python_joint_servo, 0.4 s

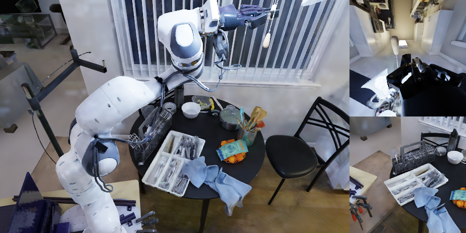R joints 23 -5 -1 -73 -69 148 63, 185 -628 1147, -14 -98 13, 99 -15 0, 16. Camera -482 -216 1399, 72 -12 -68, -17 -99 0
arm.servo_j([0.394, -0.083, -0.015, -1.269, -1.206, 2.584, 1.094])
arm.gripper.move(0.016)

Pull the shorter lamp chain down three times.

arm.servo_j([0.385, -0.134, -0.014, -1.383, -1.299, 2.612, 1.208])
arm.gripper.move(0.000)
